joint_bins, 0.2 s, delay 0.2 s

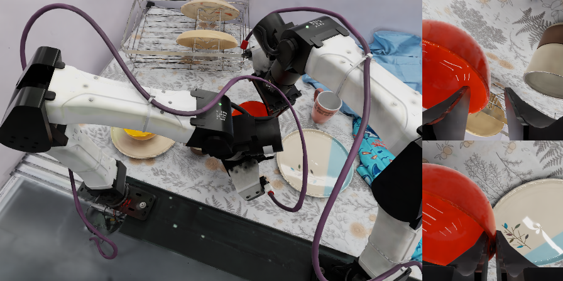R joints 47 114 108 -69 2 0, 283 -10 160, 22 17 -96, 73 -68 5, 5. L joints -69 85 65 -52 -22 70, 200 56 145, 46 -12 -88, -60 69 -41, 32. Camera -124 1 697, 46 16 -87, 34 -94 0

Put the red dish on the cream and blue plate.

118 133 124 115 125 57 0 149 114 136 108 127 118 116
